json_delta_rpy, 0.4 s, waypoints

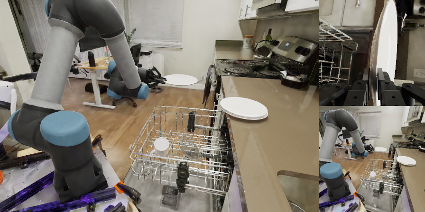R 540 245 85, 85 -44 -30, 26 -14 95, 8. Camera -28 -493 375, 53 73 -44, 81 -59 0

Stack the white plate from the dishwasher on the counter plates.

{"arm": {"position": {"x": 75.1, "y": -153.3, "z": 5.8}, "rotation": {"roll": 0.6, "pitch": 1.0, "yaw": -7.5}, "grip": 0.00}}
